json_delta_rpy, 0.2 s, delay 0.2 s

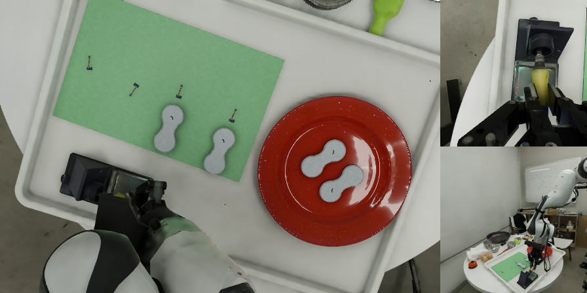R 514 118 68, 10 46 -88, 98 -21 0, 18. Camera 725 -34 855, -15 2 -99, 2 -100 -3

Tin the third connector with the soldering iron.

{"arm": {"position": {"x": -3.7, "y": -11.2, "z": 3.2}, "rotation": {"roll": -0.5, "pitch": 0.3, "yaw": -0.8}, "grip": 0.00}}
